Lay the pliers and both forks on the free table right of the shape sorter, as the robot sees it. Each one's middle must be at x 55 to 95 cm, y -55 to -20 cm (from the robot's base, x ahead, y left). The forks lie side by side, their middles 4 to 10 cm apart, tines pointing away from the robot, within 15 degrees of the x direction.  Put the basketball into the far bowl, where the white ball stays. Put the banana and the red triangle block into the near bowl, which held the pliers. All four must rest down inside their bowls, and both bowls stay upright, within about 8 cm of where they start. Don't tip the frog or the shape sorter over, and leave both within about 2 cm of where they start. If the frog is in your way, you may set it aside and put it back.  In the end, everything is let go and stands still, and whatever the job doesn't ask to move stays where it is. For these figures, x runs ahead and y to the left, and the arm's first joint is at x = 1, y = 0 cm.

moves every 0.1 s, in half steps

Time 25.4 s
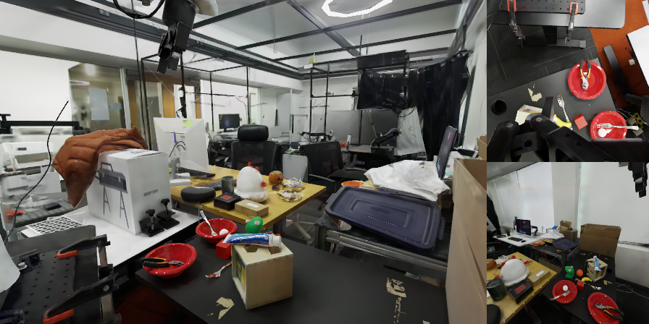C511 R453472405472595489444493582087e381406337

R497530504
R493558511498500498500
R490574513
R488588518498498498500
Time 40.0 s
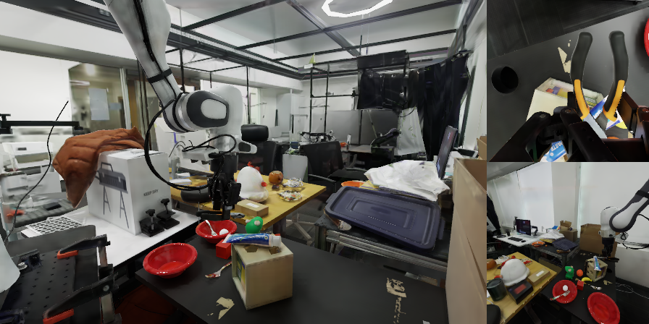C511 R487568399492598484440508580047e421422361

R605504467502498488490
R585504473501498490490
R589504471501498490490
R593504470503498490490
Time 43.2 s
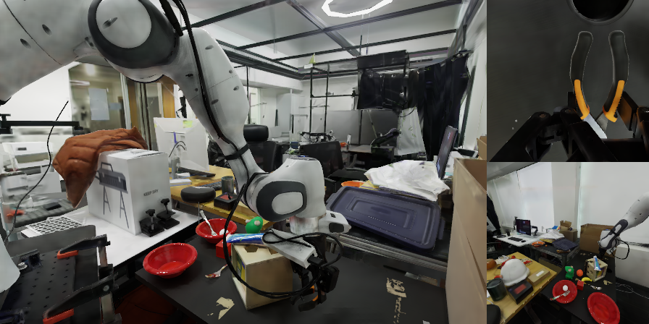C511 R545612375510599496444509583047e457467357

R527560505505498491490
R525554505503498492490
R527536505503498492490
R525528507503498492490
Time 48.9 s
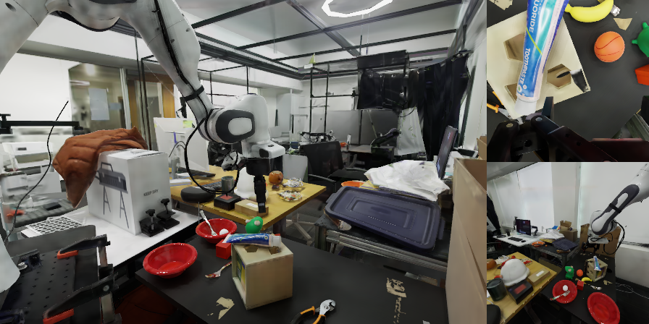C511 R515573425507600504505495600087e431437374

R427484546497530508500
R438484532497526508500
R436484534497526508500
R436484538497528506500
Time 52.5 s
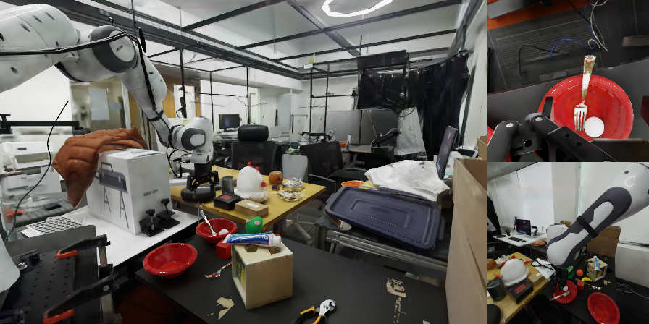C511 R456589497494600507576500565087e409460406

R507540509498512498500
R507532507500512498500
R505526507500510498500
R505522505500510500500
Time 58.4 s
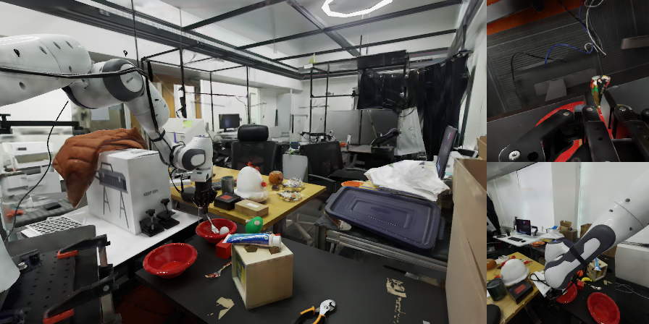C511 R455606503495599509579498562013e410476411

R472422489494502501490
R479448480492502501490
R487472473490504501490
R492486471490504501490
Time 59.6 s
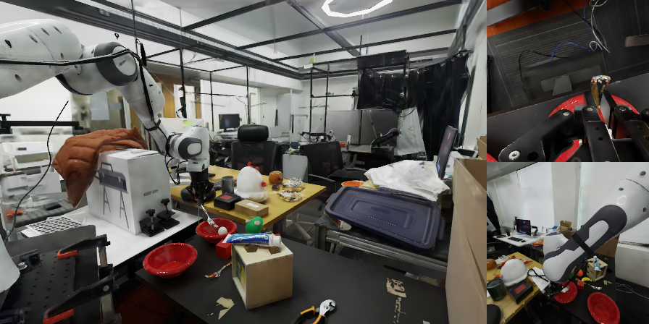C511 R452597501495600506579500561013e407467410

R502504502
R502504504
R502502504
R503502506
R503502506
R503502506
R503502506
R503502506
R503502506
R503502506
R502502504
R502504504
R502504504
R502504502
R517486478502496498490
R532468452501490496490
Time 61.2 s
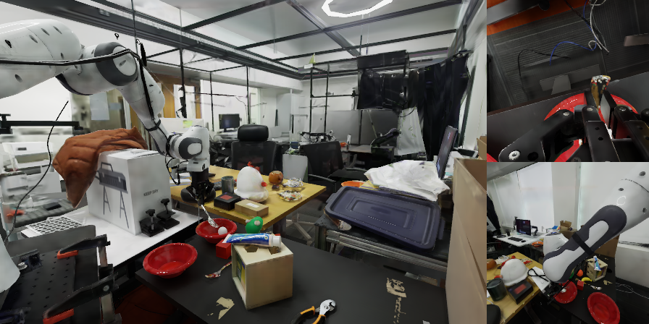C511 R453597500496600506578499562013e408466409

R548446417503480494490
R555422390503474494490
R554404370503470492490
R547396361503468492490
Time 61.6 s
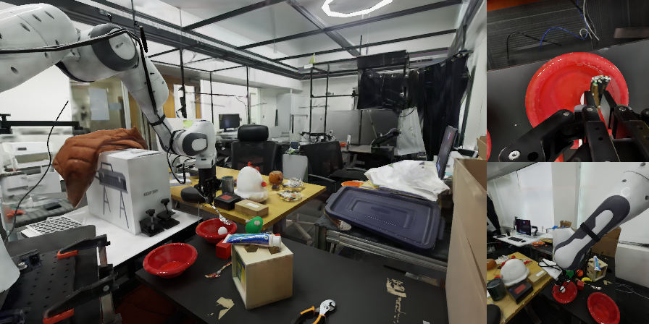C511 R465590490500600508571494570013e411457405

R532404369503468494490
R519416379503470494490
R514426387503472494490
R499446415501480496490
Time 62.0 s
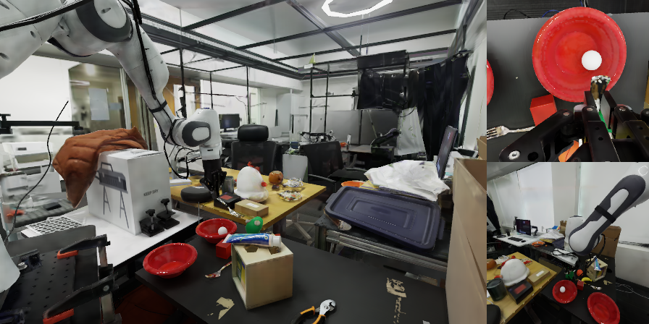C511 R473580477504599509563490577013e412444397

R502452417501480496490
R508454416501478494490
R517452409503476494490
R510460422501480496490
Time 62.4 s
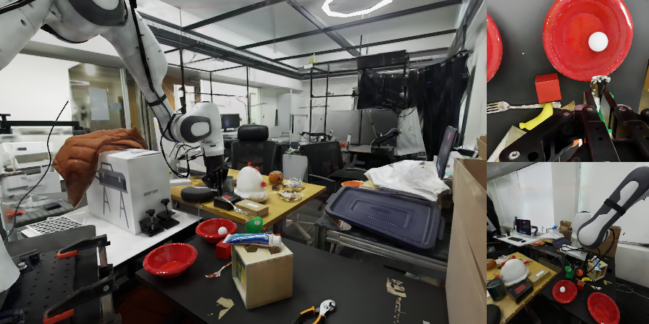C511 R478575466506599510555488583013e413437391

R514460418501480496490
R516460415501478494490
R521460409503474492490
R511468424503480494490
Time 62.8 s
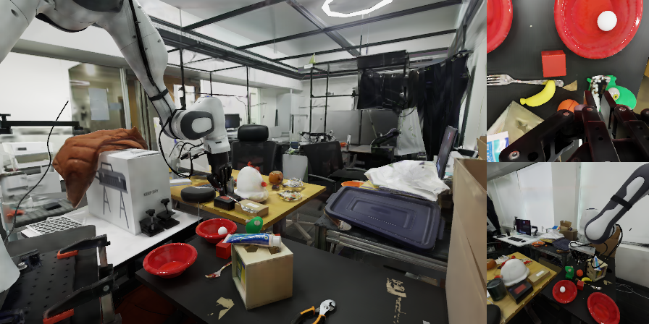C511 R484571456509599511547486587013e414433385

R510470422501478494490
R512470420501476494490
R517470411503474492490
R509474428503480494490
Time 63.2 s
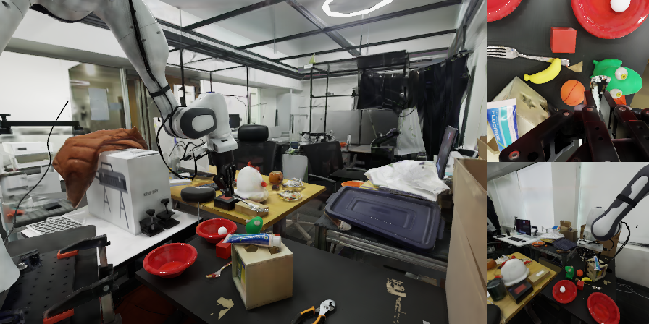C511 R490568446512599512539484591013e416429380

R509478424501478494490
R510480422501476494490
R517482415501474492490
R509484430503480494490
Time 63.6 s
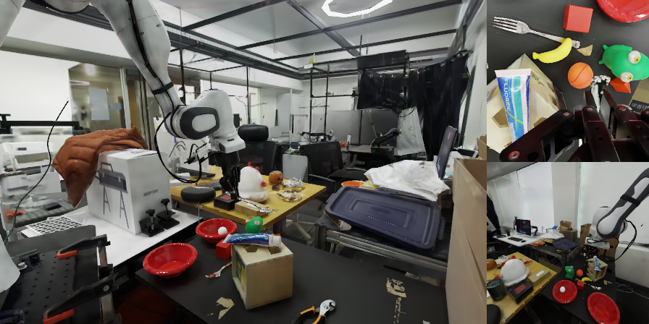C511 R495567436514598513530483594013e418427375

R511484426501478494490
R513486424501476492490
R518486417501474490490
R510486432501478492490
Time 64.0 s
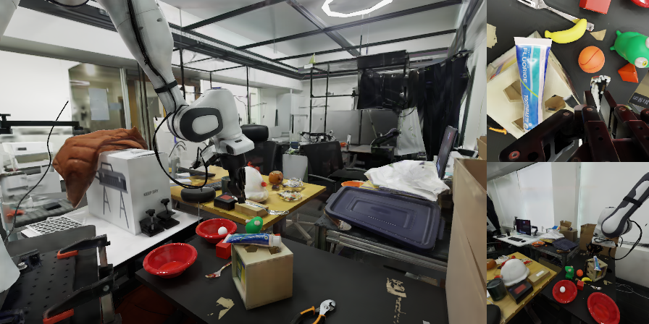C511 R501567426517598514520483596013e421426370

R509488430501478492490
R513488428501476492490
R520488419501474490490
R510488434501480492490
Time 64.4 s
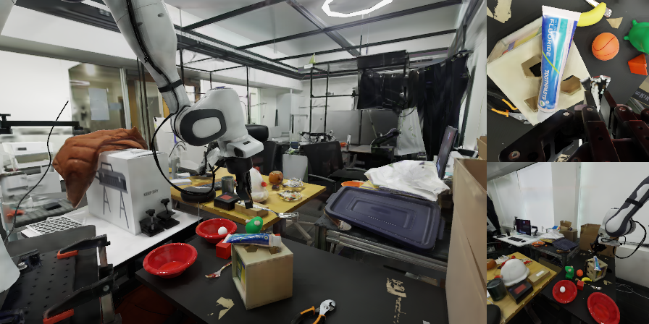C511 R507567416520597515511482598013e425426365

R512494432501480492490
R514498432501478490490
R518502423501474490490
R510502438499480492490
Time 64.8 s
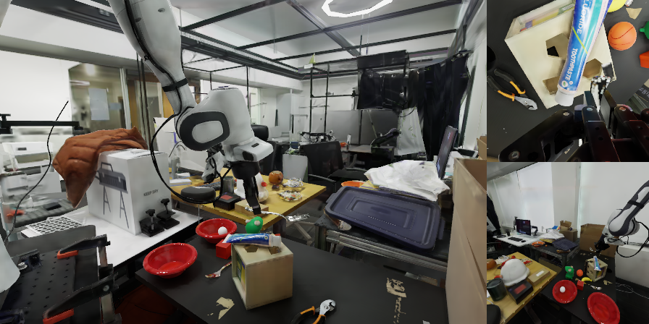C511 R512568406522596517501482598013e428426359

R514512436499480492490
R518520437499478490490
R524530432498476488490
R517528443499482490490
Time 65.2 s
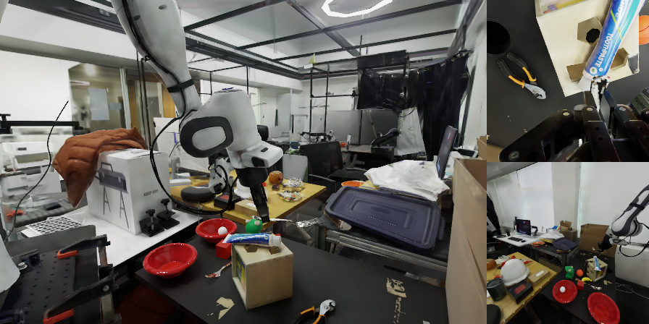C511 R517570396524595518492483598013e432427352

R519536443499480490490
R521540445498478488490
R527546440498474486490
R521536455499480490490
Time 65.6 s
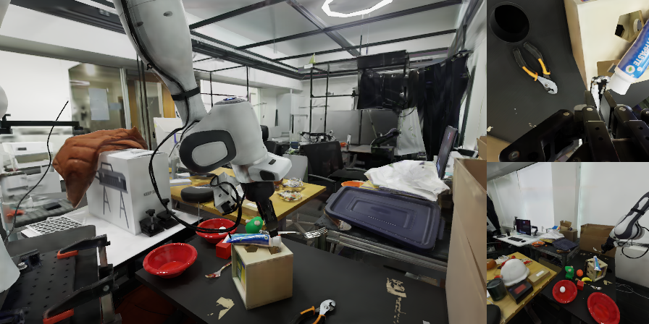C511 R521575388527594519484485598013e437430347

R524544455499480490490
R529548458498478488490
R534556453498476486490
R526546464499480490490
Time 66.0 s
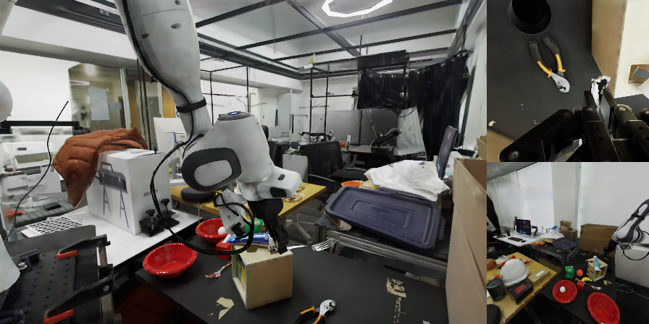C511 R525583378529593520475487596013e444437339

R527550462499482490490
R529552462498480488490
R533558458498476486490
R526546466498482488490
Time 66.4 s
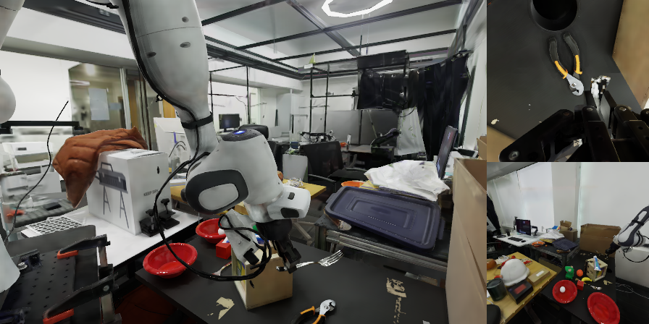C511 R529590371531593521467490594013e449444333

R528550464498482488490
R532554464498480486490
R535558459498478486490
R528546468498482488490
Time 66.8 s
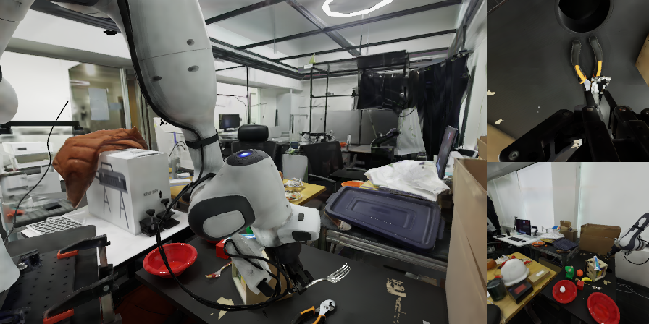C511 R533597365533592521460493592013e453451328

R530552466498482488490
R532554466498482486490
R536562463498480486490
R529548474498484488490
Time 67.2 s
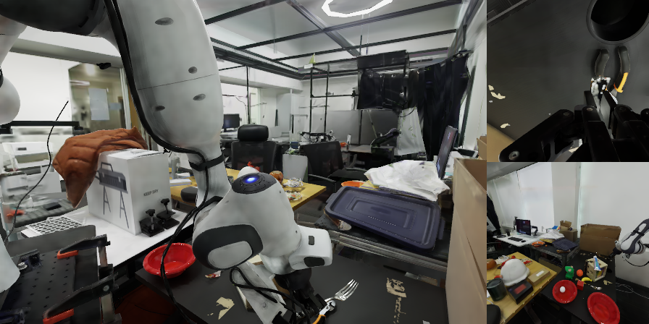C511 R537607356535591522453497588013e456461321

R529556472498484488490
R529556476498482486490
R528554480500482486490
R524552485500486488490
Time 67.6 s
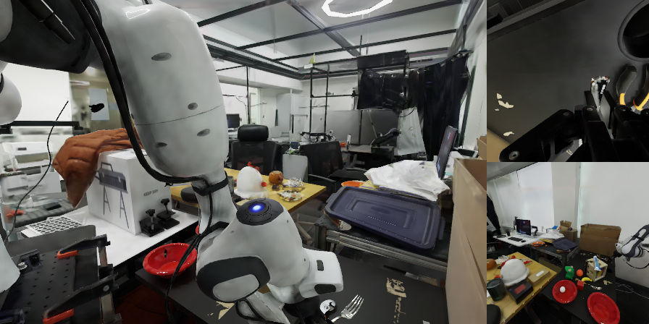C511 R540615351537590523448500585013e458470317

R521548491501490490490
R518540498501492492490
R515524506501494492490
R511518511501494494490
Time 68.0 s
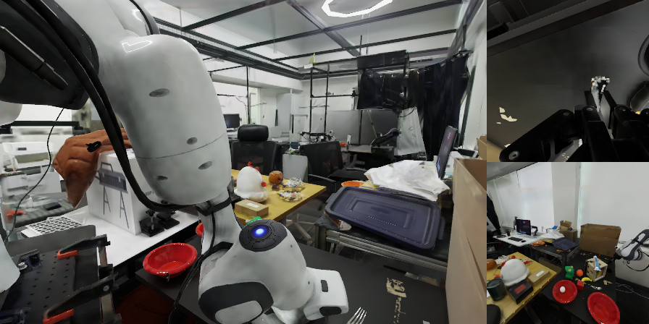C511 R542622349538590523447500585013e459478314

R509514511501494494490
R507514511501494494490
R505514509501494494490
R503514510501494494490
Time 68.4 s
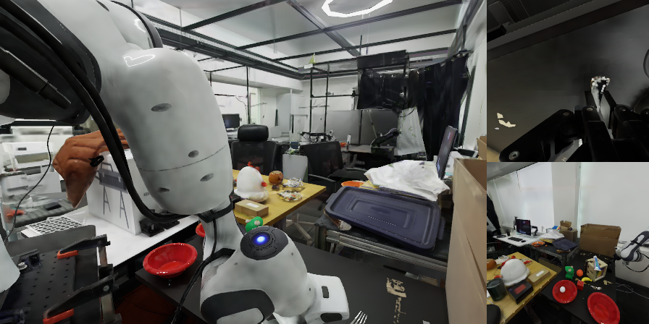C511 R542625349538589524446500584013e459481314

R503514510501494494490
R503510510501494494490
R505504509501496494520
R505498509501496494520
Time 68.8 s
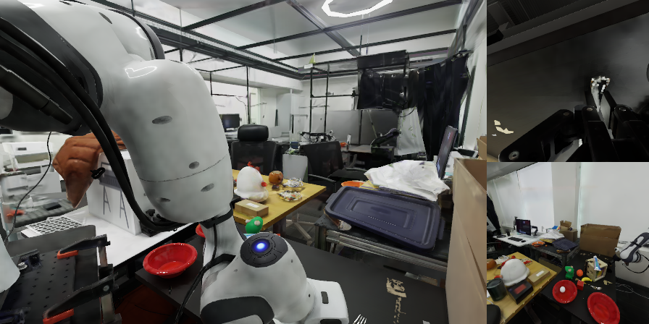C511 R542627349538589524446500584017e459483314

R505496509501496494520
R503494510501494496512
R501494510501494496500
R501494508
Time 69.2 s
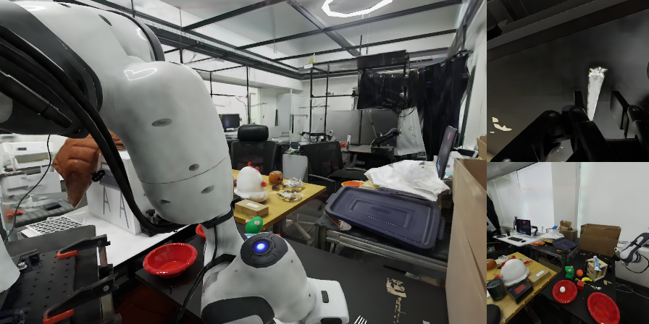C511 R543627350539589524445501584033e459484314

R501496504
hold
hold
hold
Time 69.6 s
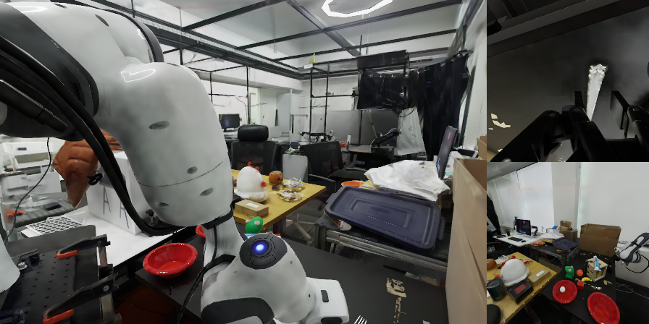C511 R543627350539588525444501583033e459484313

hold
hold
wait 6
R489472495500500500540
R483446490500500500540
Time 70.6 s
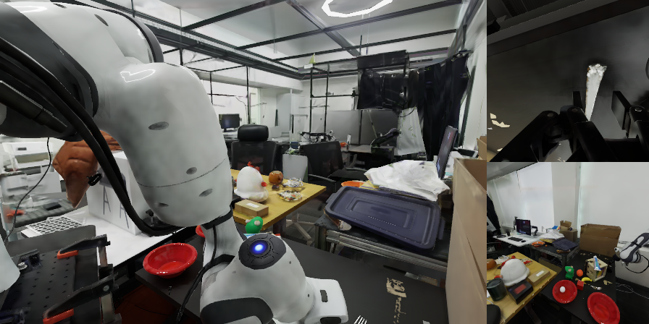C511 R543626350540588526444501583036e459484313

R475402493496498502540
R469366496493494505540
R469338508487490508533
R464326517485488512524
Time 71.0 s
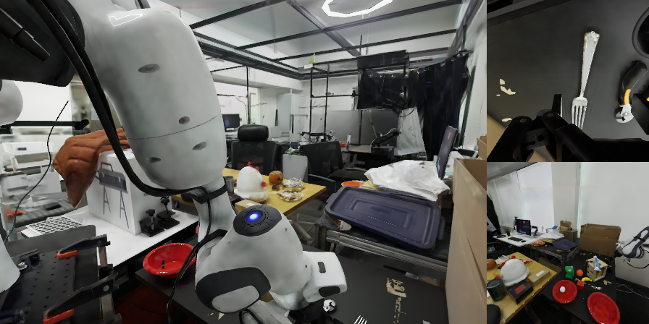C511 R543610351541588525441504581076e457469313

R459326525482486516515
R455330530480486517506
R453342546478486517500
R451352561476488517500
